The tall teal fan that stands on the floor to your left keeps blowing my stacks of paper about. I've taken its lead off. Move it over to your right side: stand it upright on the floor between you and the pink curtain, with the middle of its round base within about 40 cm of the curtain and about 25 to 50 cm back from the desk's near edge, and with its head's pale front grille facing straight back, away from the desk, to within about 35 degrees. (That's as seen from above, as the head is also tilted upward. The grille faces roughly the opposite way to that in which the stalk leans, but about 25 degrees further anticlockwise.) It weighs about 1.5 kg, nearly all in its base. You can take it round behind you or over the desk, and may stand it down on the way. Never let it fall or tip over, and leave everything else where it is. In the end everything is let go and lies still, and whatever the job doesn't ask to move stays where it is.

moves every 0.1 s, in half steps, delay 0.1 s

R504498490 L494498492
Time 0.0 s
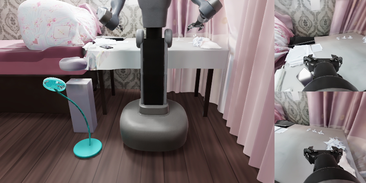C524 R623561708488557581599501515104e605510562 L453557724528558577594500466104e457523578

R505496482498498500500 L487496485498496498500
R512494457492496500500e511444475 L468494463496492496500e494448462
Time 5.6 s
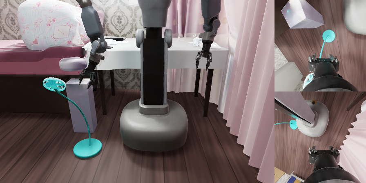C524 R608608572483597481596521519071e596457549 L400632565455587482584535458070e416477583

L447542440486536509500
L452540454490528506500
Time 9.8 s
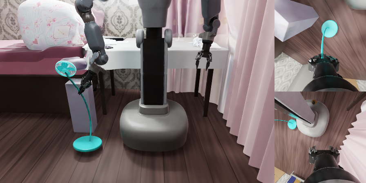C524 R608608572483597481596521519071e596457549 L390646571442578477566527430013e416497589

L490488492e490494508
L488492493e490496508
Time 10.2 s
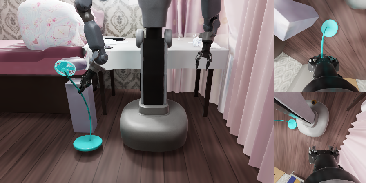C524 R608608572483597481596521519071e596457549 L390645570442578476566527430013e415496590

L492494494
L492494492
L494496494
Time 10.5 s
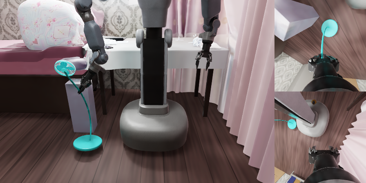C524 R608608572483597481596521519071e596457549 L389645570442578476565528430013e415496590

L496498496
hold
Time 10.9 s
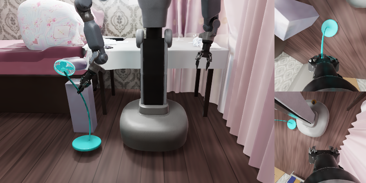C524 R608608572483597481596521519071e596457549 L389644570441577476565528429013e415496590

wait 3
L502500498502498500490
L506500494502496500490
L515500483500492498490
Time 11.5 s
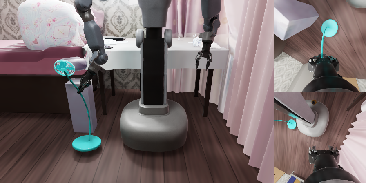C524 R608608572483597481596521519071e596457549 L389644569442578476565528430013e415496590

L525500473500488498490e500502500
L538500462500484500490e506504496
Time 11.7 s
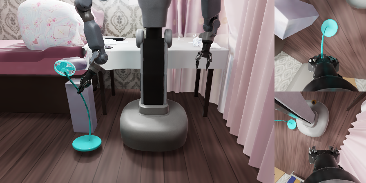C524 R608608572483597481596521519071e596457549 L390644567442578474568528432013e415496589

L546502458500482498490
L556504449502476498490
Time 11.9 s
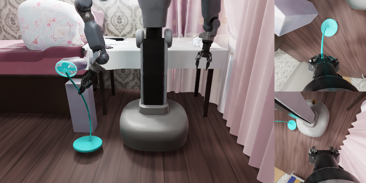C524 R608608572483597481596521519071e596457549 L393644563444577471572528436013e416496589

L561502439502472498490
L571500427500468500490
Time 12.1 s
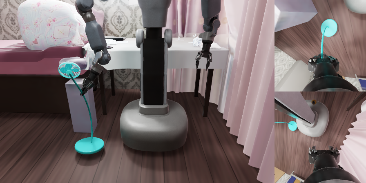C524 R608608572483597481596521519071e596457549 L399644558447578466577528443013e418497586

L574498419500466500490e525504477
L576498416500464500490e523502481
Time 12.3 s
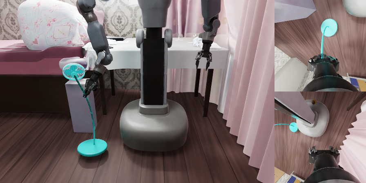C524 R608608572483597481596521519071e596457549 L406645551452578460584528453013e421497583

L574498419498466500490
L580500420500464500490
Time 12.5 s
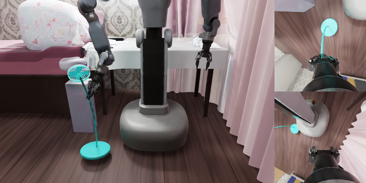C524 R608608572483597481596521519071e596457549 L414644542457578454589528463013e424497581

L582500420500464500490
L585498422500464500490
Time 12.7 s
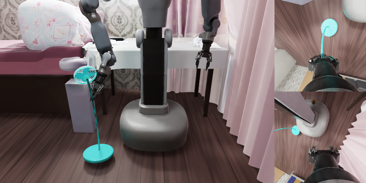C524 R608608572483597481596521519071e596457549 L422645535463578449593528475013e428497577

L585496424500464500490e527498481
L587496428500464500490e525500483
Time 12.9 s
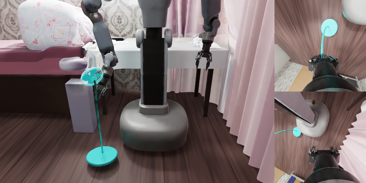C524 R608608572483597481596521519071e596457549 L431645527470578445595528488013e432497575

L589496430498466498490
L597496434500464498490
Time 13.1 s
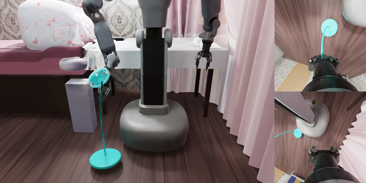C524 R608608572483597481596521519071e596457549 L439645521477578442596528500013e434497573

L599496435500462500490
L599494441498462500490
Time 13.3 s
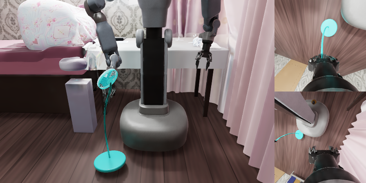C524 R608608572483597481596521519071e596457549 L449645515486578439595527513013e439497571

L600494447498464500490
L602494453498464500490
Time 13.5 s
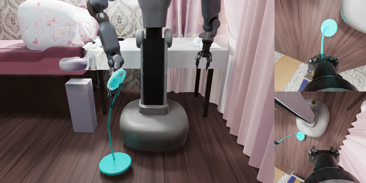C524 R608608572483597481596521519071e596457549 L459645510494578438593527525013e443498568

L608494459498464500490
L609494467500464500490
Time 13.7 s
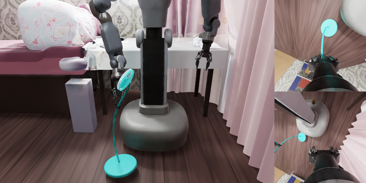C524 R608608572483597481596521519071e596457549 L470645506502578437589527537013e448498567

L611494473500464500490
L601494479498468500490
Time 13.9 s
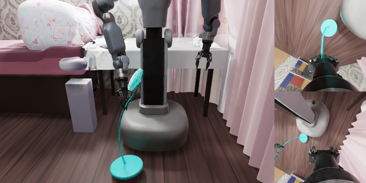C524 R608608572483597481596521519071e596457549 L481645504511578439583527548013e453498565

L593494484498470500490
L578498490500474500490e516508499
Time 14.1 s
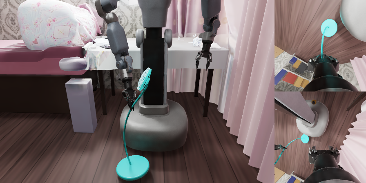C524 R608608572483597481596521519071e596457549 L491645503518578440577527557013e457498564

L566502495500478500490e506512504
L552508498500486500490
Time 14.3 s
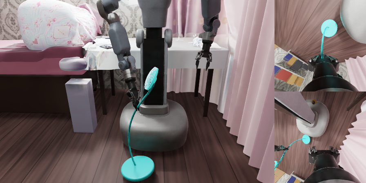C524 R608608572483597481596521519071e596457549 L498645503523578442571527565013e459499564

L546512498500488500490
L540516496500490500490
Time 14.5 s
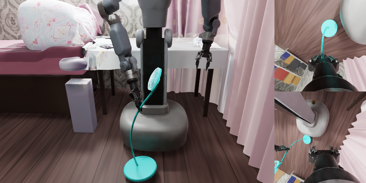C524 R608608572483597481596521519071e596457549 L502647503525578443568527568013e460501564

L532520495498494500490e501532514
L534520490500498504490e505534514
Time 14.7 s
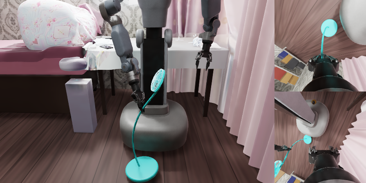C524 R608608572483597481596521519071e596457549 L505649503527578444566527570013e461503565

L535518482502502506490
L555512475500500508490
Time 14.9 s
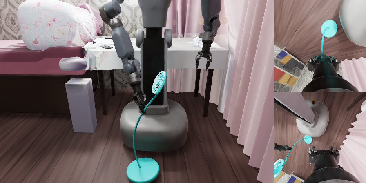C524 R608608572483597481596521519071e596457549 L507652503525580445565528570013e462507566

L567510473500500510490
L567512475503500512490
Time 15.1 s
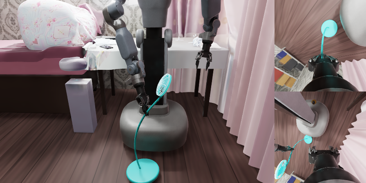C524 R608608572483597481596521519071e596457549 L512654501522581445564530571013e467509566

L563514477503500512490e545536516
L547508480502500508490e525534519
